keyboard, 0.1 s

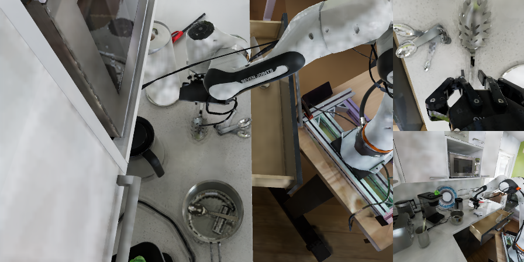R 11 912 562, 2 100 -1, -99 2 14, 38. Camera 948, -1 90 44, 100 1 0

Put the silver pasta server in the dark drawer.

> f2 x1
